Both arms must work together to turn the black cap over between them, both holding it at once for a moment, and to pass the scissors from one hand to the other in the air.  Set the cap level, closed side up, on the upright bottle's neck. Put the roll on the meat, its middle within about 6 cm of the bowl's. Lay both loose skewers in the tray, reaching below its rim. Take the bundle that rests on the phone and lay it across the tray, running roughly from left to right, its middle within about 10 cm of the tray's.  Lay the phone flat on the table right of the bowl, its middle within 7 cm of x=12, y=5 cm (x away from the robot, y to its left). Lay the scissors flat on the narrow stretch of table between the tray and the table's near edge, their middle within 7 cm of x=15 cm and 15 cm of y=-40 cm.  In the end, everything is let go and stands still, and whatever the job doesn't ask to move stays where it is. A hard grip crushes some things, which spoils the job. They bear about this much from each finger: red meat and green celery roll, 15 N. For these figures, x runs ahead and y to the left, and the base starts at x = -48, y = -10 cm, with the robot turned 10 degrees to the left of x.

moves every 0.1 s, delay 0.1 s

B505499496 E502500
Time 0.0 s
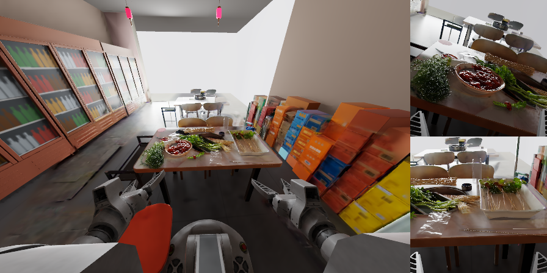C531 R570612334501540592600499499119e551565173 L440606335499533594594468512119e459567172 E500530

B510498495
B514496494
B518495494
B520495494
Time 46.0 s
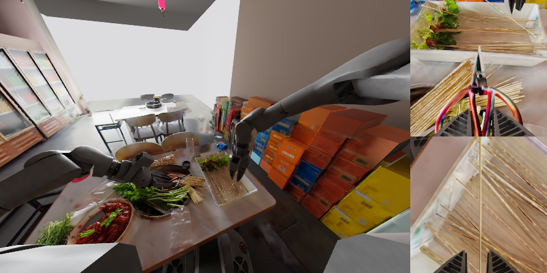C531 R545643363499600501415499552022e600512318 L457625347562571533546500411020e381550238 E500530

R497515502
R497515501
R498512501
R499508501
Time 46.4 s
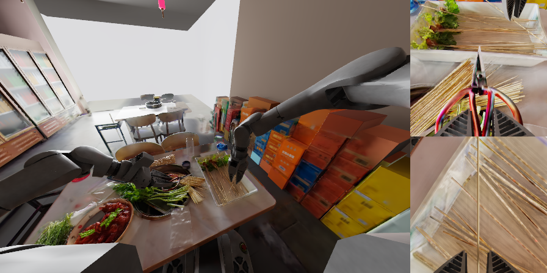C531 R545649363499600501415499552022e599515320 L457625347562571533546500411020e381550238 E500530

R499503502
R499501502
R499500502
R499500502
R499500502
hold
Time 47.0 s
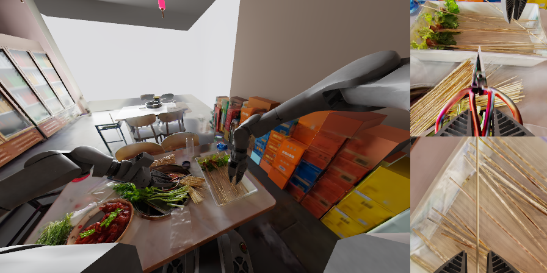C531 R545650363499600501415499552022e599516320 L457625347562571533546500411020e381550238 E500530

hold
hold
R500500501500500500483
R500500500500500500483
R500500499500500500494
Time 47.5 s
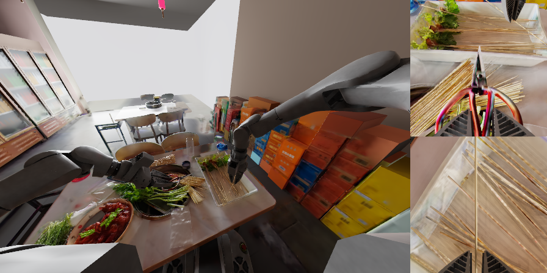C531 R544650364499600502415499552007e599516320 L457625347562571533546500411020e381550238 E500530

hold
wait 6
R501495501
R501491501
R501483502500497500500
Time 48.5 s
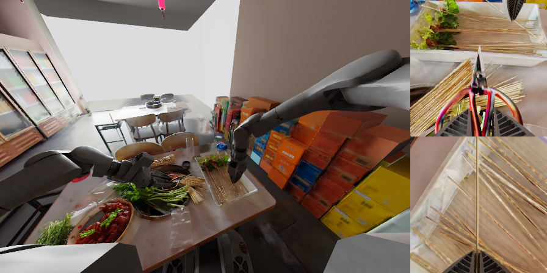C531 R544649364499600502415498552002e599515320 L457625347562571533546500411020e381550238 E500530

R500477502500494500500
R497479510502485500500
R494483515504477500500
R490489520505470500500
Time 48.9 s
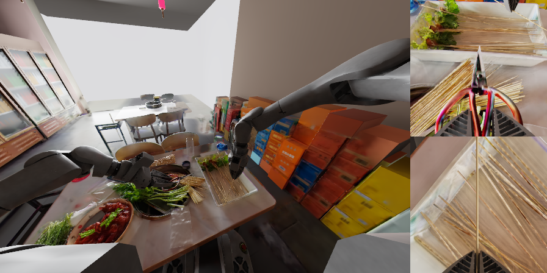C531 R544642367499600504408498539002e599511319 L457625347562571533546500411020e381550238 E500530

R488493523505466500500
R488496522504465500500e490511508
R489499519504465499500e490514508
R490505519502471499500
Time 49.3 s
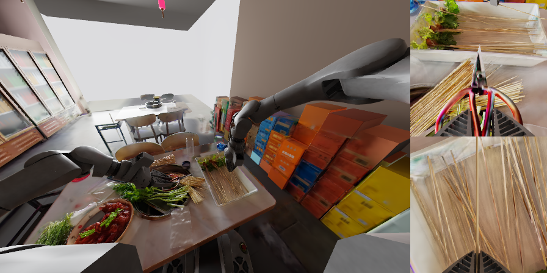C531 R539638378495599512400496491002e595512321 L457625347562571533546500411020e381550238 E500530

R488507521501477499500
R489513520501486499500
R490519517500493500500
R493523510
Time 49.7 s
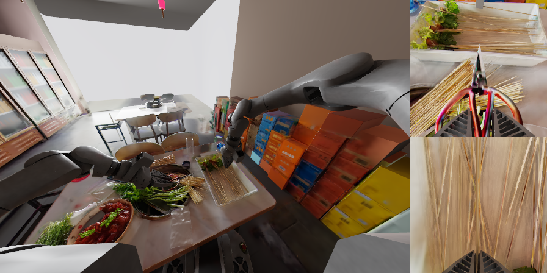C531 R535641387493599513407498464002e588518325 L457625347562571533546500411020e381550238 E500530

R497525503
R498520499
R499514500
R500507500
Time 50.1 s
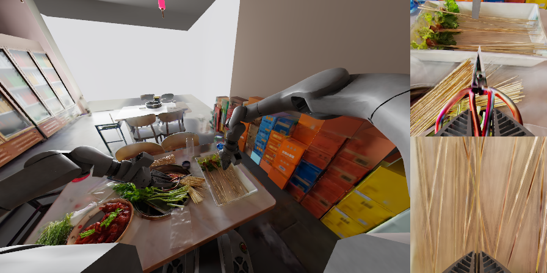C531 R533649389492599513408498462002e584523327 L457625347562571533546500411020e381550238 E500530

R500503500
hold
hold
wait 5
R500500500500500500513
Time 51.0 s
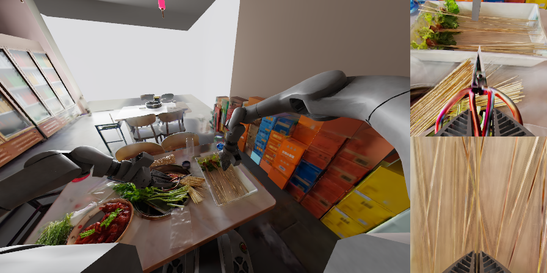C531 R533650389492599513408498462002e584524327 L457625347562571533546500411020e381550238 E500530

R500500500500500500513
R500500500500500500508
hold
hold
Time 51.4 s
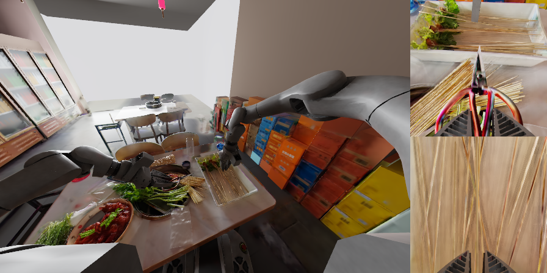C531 R533650389492599513408498462013e584524327 L457625347562571533546500411020e381550238 E500530

hold
R500498500
R500495500
R498482498500502500528
R496469496499503501528
R486462492498510503516
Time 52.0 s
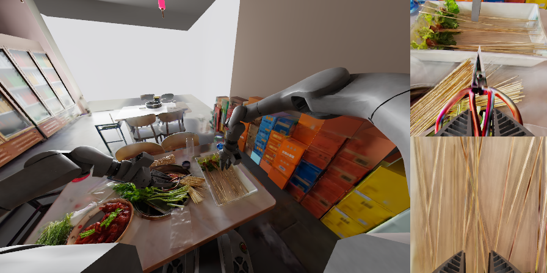C531 R533646388492599512407497464031e585522326 L457625347562571533546500411020e381550238 E500530

R479460487497517505500
R470466483497523507500
R465472480496528508500
R461475477495531509500e515493493
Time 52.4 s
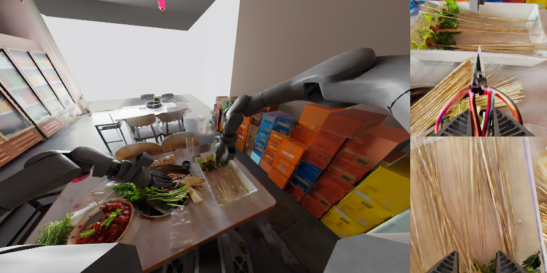C531 R523633381487599509401488491040e588515325 L457625347562571533546500411020e381550238 E500530

R459475476495532509500e513495494
R458477474492533507500
R455475475489533505500
R453475478488530502500
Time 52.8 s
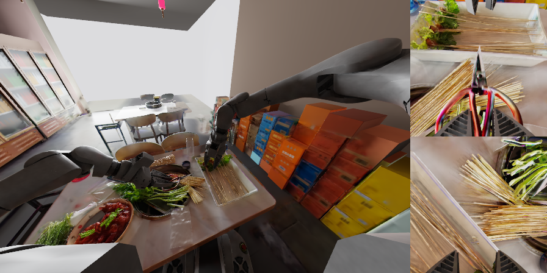C531 R505624369480598506410479538040e589512324 L457625347562571533546500411020e381550238 E500530

R454476479487528501500
R452477480486528501500e463505511
R451479479485529501500e460508510
R460491481487524500500
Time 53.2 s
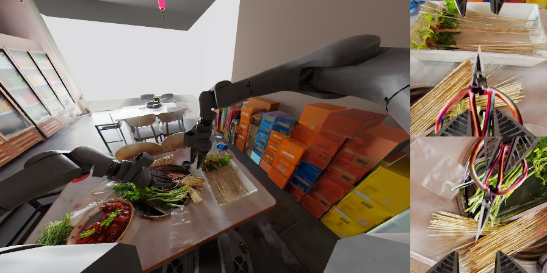C531 R485612360477597496434488574040e577511327 L457625347562571533546500411020e381550238 E500530

R469499485491517500500
R480511489494509500500
R487520493497504500500
R491527494
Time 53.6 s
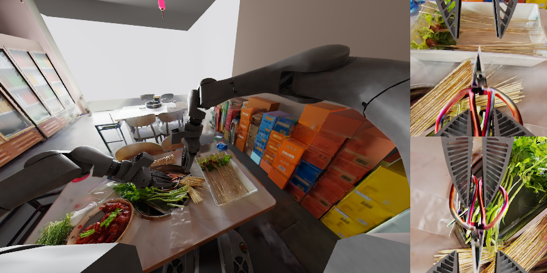C531 R474613355476597490451497587040e567515329 L457625347562571533546500411020e381550238 E500530

R494529494
R496527495
R496523497
R497517498
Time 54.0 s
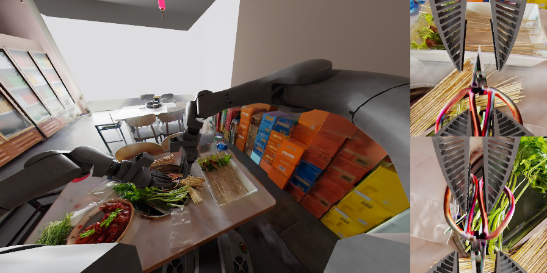C531 R472623353476596489452498588040e564521329 L457625347562571533546500411020e381550238 E500530

R498512499
R499506500500500500495
R500502500500500500495e501506500
R500501500500500500490e501505500
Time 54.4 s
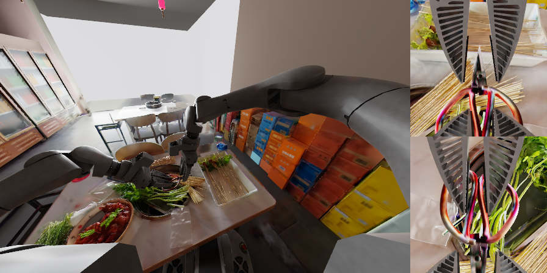C531 R471627353476596489452498588037e563524329 L457625347562571533546500411020e381550238 E500530

R501501498500500500490
R500500498500500500490
R500500500500500500490
R500499500500500500490
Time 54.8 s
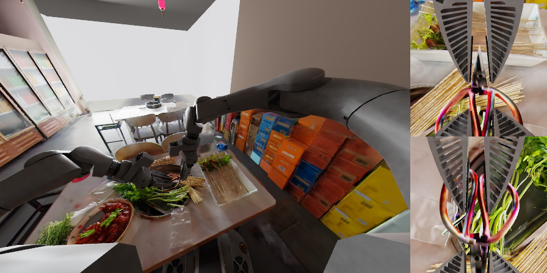C531 R471627352476596489452498588021e564525329 L457625347563571533546500411020e381550238 E500530

R500499500500500500490
R500500499500500500491
R500500499500500500495
R500500499500500500495
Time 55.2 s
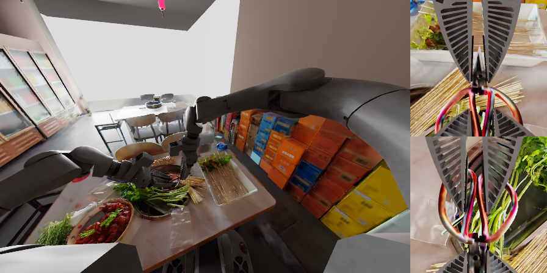C531 R471627353476596489453498588017e564525329 L457625347563571533546500411020e381550238 E500530

R500500500500500500495
R500500500500500500505
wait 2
L500500500500500500515
L500500500500500500515
L500500500500500500514
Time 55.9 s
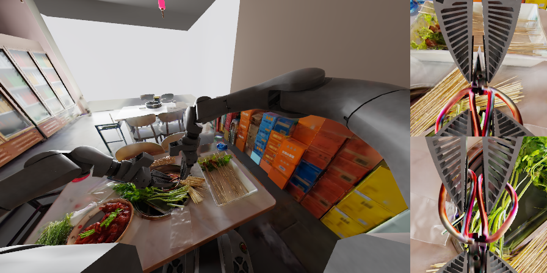C531 R471627352476596489453498588017e564525329 L457625347563571533546500411026e381550238 E500530

hold
hold
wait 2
L500497499
L499494499
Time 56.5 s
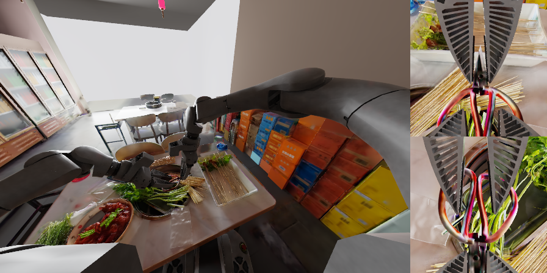C531 R471627352476596489453498588017e564525329 L457625347563571533546500411033e381549238 E500530

L495481498499500500538
L493471495499500500538
L487469499500501501521
L483472503501501501500
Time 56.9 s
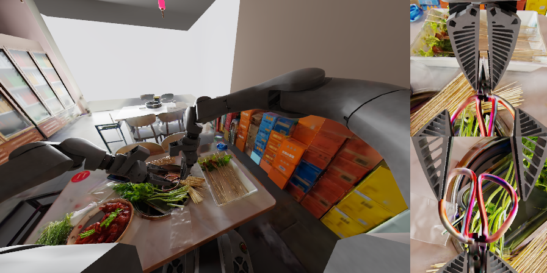C531 R471627352476596489453498588017e564525329 L454616347562571533546501411069e380547237 E500530

R505503502 L472484519503500502500
R511507504 L464497531504500503500
R525512501 L460506540506501504500
R535514496500501500500 L459509544507501504500
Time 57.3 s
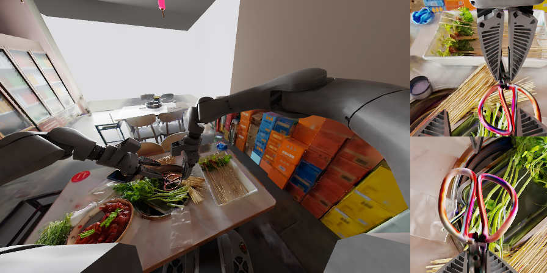C531 R474629353476596489453498588017e567525329 L443612354561571535545506411071e380544240 E500530

R546511486500504500500 L457509548508501504500
R553507478500505500500 L454508552509501505500
R558505471500506500500e562502480 L454505553509501505500
R558503469500506500500e563505474 L455500554509500505500e505514532
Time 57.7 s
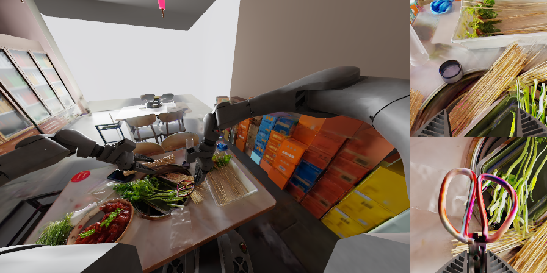C531 R493633347476597490457498590017e585524326 L426621370558572539542514411071e380542252 E500530

R561505466500507500500 L456500556510499508500e507520532
R564506464500507500500 L462507555509499509500
R562503468501507501500 L464513551507498512500
R558501470501507501500 L466514549507497513500
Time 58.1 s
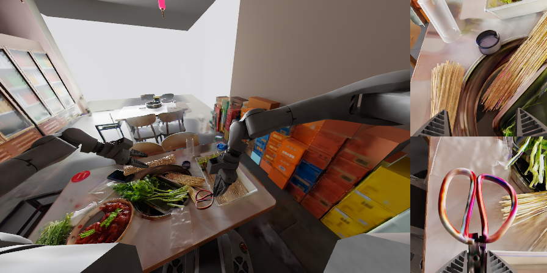C531 R518636333475597492464499593017e609525313 L407628387547576545540527413071e382547264 E500530

R555500471501507501500e549514434 L473519543506498512500
R554500471500507501500e543520424 L479525537504498510500
R546511472499507501500 L490524526503499505500
R535515481500505501500 L498522518502499502500
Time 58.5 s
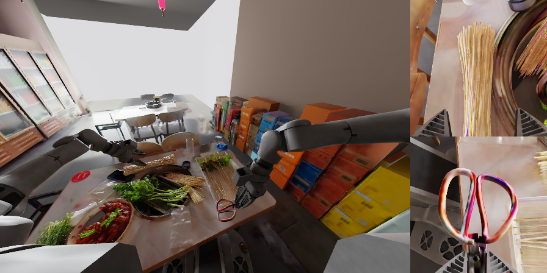C531 R541638322475597494472499596017e628530289 L395638401532580550537538415071e386552275 E500530

R518527492501503501500 L501518509
R506537500 L504513505
R501543503 L502507503
R499543504 L501503501e500496503
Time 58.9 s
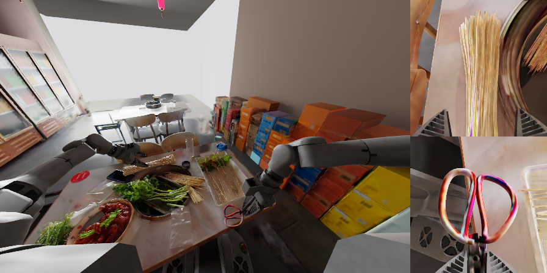C531 R548649320474596497476497597017e632535279 L395644405531580551537540416071e389554279 E500530

R496535505 Le499494502
R495527506 L498496502
R494519508 L500497502
R494514508 L501498501
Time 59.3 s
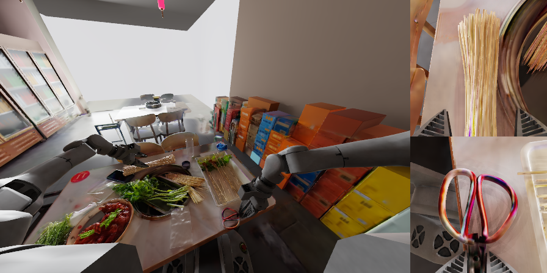C531 R547661324474597496476497597017e629537287 L395645405530580551537540416071e389553280 E500530

R496509506
R497506503
R497503501
R498502500
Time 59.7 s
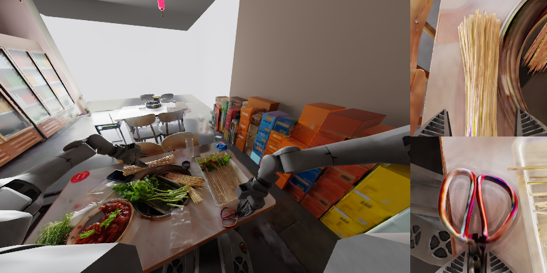C531 R546664326474597496476498597017e627539290 L395645405531580551537540416071e389553280 E500530

hold
hold
hold
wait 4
R500500500500500500516 L501502503
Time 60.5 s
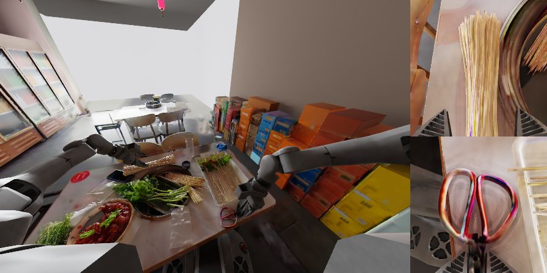C531 R546665326474597496476498597017e627539291 L395645405531580552537540416071e389553280 E500530

R500500500500500500516 L502503506
R501495499500500500511 L504510510
R502490498 L505515512
R506474496 L506518511
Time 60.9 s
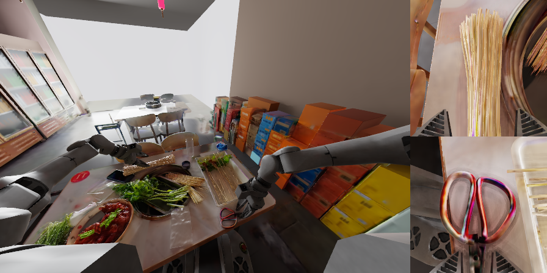C531 R546663326474596496476498597031e628538290 L396647407531580551537540416071e391554283 E500530

R511461495 L506519510
R513449497 L506518509
R514443497 L506515508
R510455500 L506512508
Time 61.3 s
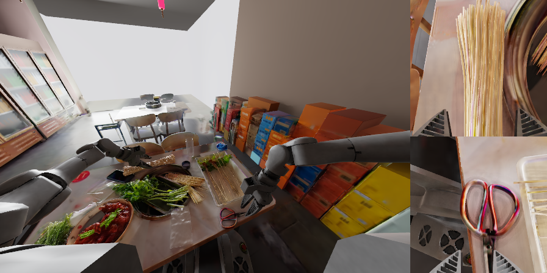C531 R550648322474596494475499597031e631535281 L398655411531580552537540416071e395556290 E500530

R506471503 L506512507
R504487502 L505509506
R503496501 L503506504
R502500500 L502503502
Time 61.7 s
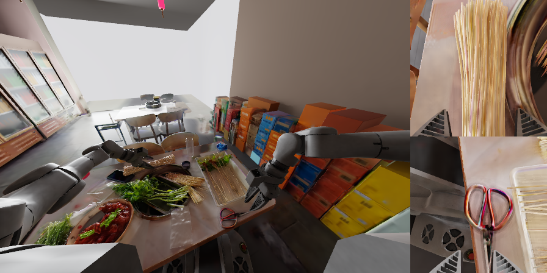C531 R551638323474596496476498597031e633534274 L399659413531580552537540416071e399556295 E500530

Re500495501
hold
R501496505
hold
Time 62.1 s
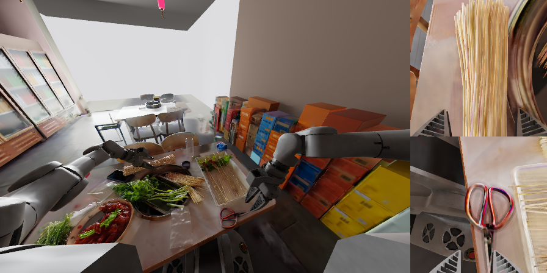C531 R552638323474596496476498597031e633533274 L399659414531580552537540416071e400556296 E500530

R501501498
hold
hold
hold
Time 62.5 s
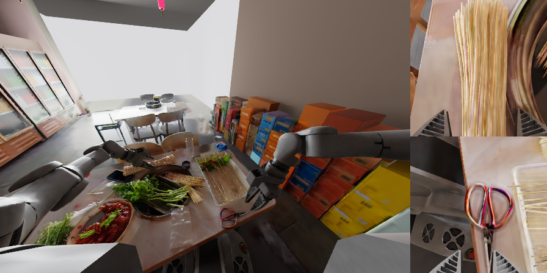C531 R552638323474596496476498597031e633533274 L400659414531580552537540416071e400556296 E500530

hold
L499500500500500500494
L499500500500500500494
L500499500501500499488
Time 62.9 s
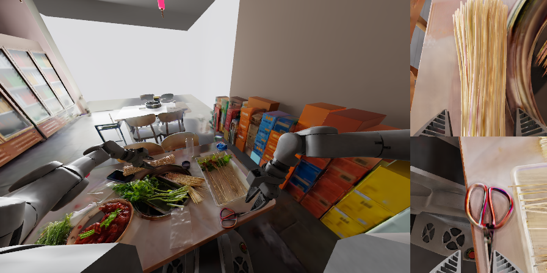C531 R552638323474596496476498597031e633533274 L399659414531580552537540416067e400556296 E500530

L501499500501500500488
L500500499500500500488
L499500500500500499488e501499502
L499500500500500499488
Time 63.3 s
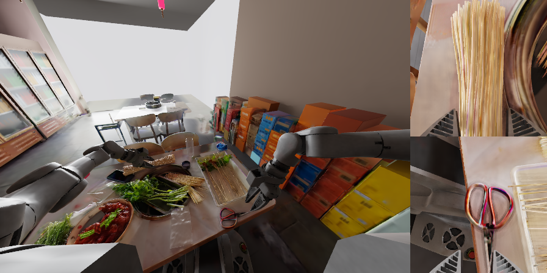C531 R552638323474596496476498597031e633533274 L399659414531580552537540416051e400556296 E500530

L502500500500500500494
L501500500500500500494
L498501499500500500494
L498500500500500500504
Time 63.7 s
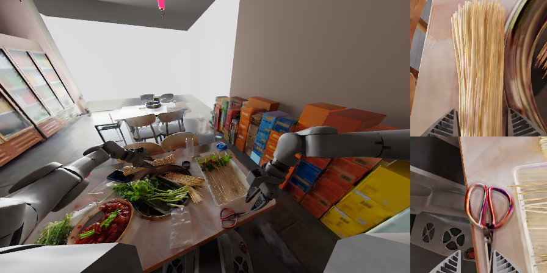C531 R552638323474596496476498597031e633533274 L400659414531579552537540416051e400556296 E500530

R503497507500501501500 L499496499
R506495513500503502500 L499492497
R514488528499506503500 L499481494
R519483539499508505500 L499474490
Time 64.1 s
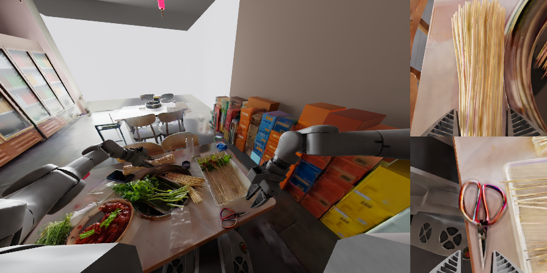C531 R554637327472596496479497598031e633533274 L400656413531580552537540416051e398556293 E500530

R525479550500510505500 L500466483
R527478553500511506500 L501461477
R529477555500511506500 L507462469499503501500
R529477554500511506500 L513465462499507501500
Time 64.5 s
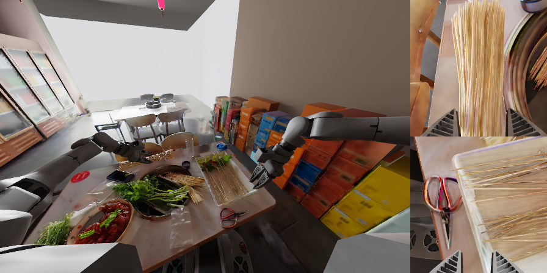C531 R563628347465594501493497600031e633531277 L401641407532579552537541416051e389554280 E500530

R528479553499511506500 L526475456499514501500e482477471
R528480553499511506500 L535484453499520501500e487478478
R526482549499510505500 L545491462500517500500
R523483545499509505500 L553494474501511500500
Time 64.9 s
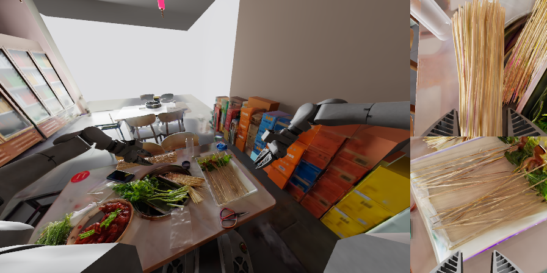C531 R574619370458590507509497600031e630527285 L414631392541580544520540410051e383547269 E500530

R516489531499506504500 L561499483500505500500
R510494519499504502500 L565500489
R502498507 L567499492
R498499501 L569499492e509523510
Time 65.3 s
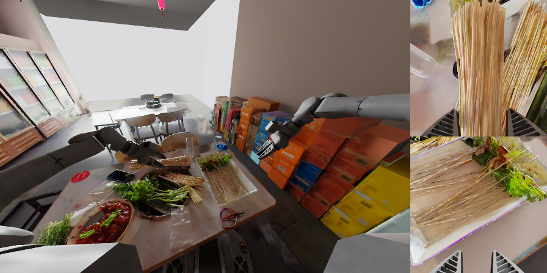C531 R580615383455589510517498598031e627526292 L438630386544580541514540409051e383548268 E500530

R497500498 L569496495e512526515
R497500498e500493500 L572496494
R497500498e500492500 L570493495
R497494504 L570490497
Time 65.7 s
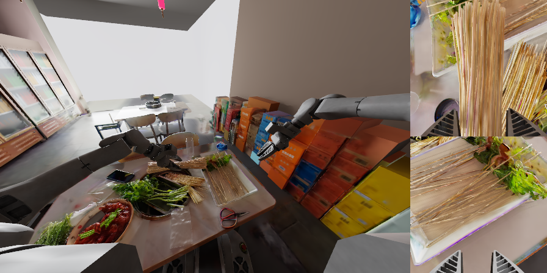C531 R580615382455589509517499598031e627525293 L465632383543580540513539409050e388557274 E500530

L570490498
R500502498 L571489498
R500502498 L570489499
L571489499
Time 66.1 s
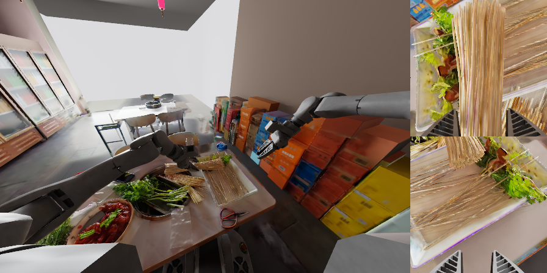C531 R579614383455589509517498599031e627524293 L491632381543581540513539409050e399566287 E500530

L570491499
Re500491500 L569493498
Re499491500 L556500500
R499495504 L545506502
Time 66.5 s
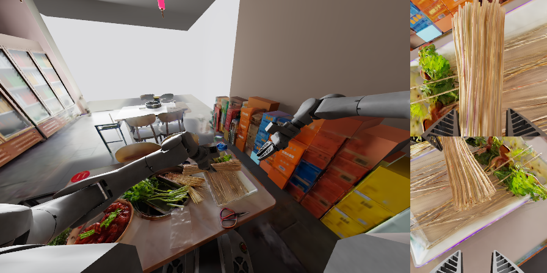C531 R579615382455589509517499598031e627523293 L517632380544580541513539409050e415571300 E500530

L530514503
R501503498 L521517502
R501503498 L513517502
L509515500
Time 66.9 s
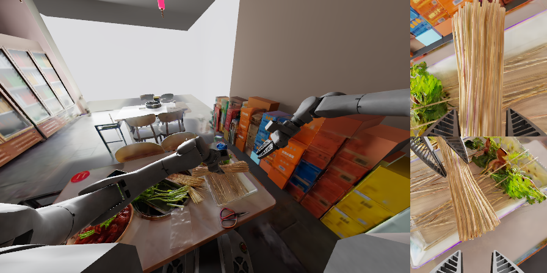C531 R579614383455589509517498598031e626522293 L528637381544580542514540409050e424574303 E500530

L504509500
Re500493500 L502506500e503509494
Re500493500 L502502501e503507495
R500496503 L503501499
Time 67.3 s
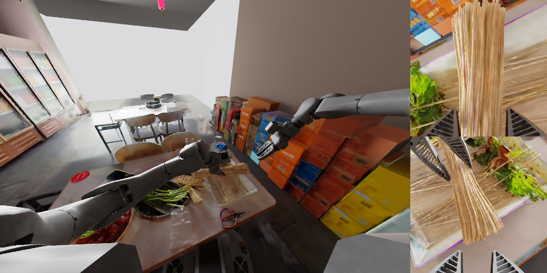C531 R579615382455589509517499598031e626522293 L529641381544580542514540409050e426577301 E500530

L502499500
L501499501
L501499501
hold
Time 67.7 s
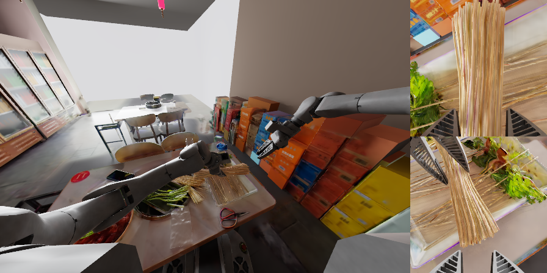C531 R579614383455589510517498598031e626521294 L529642381544580541513540409050e426577301 E500530

hold
hold
hold
L500499501500500500522
